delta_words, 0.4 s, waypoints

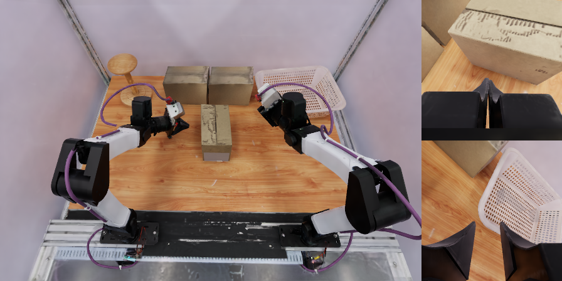R 224 684 540, -22 43 88, 73 -52 44, 39. L -107 733 502, 85 35 39, 37 12 -92, 0. Camera 859, -1 86 51, 100 2 0

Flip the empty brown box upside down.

R left 62 up 10 near 23 tipaway 23 ccw 31 tipright 9 open 1 L right 4 up 5 away 5 tipaway 34 cw 10 tipleft 5
